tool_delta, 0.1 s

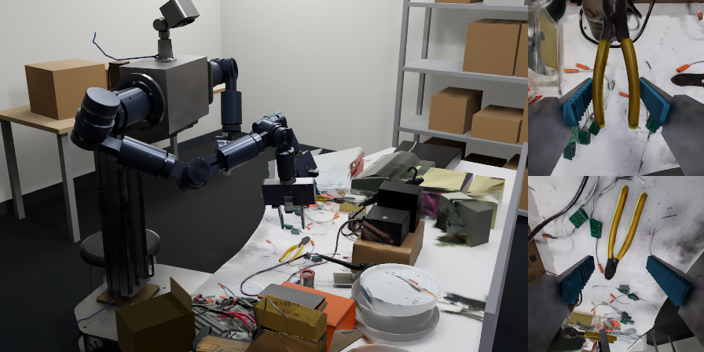R 93 783 1692, 12 99 12, -98 10 18, 60. L 183 783 1920, 43 88 -19, -41 0 -91, 48. Camera 884, 0 34 94, 100 0 0

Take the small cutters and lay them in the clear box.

R502497507499498523501 L521438505500500498456
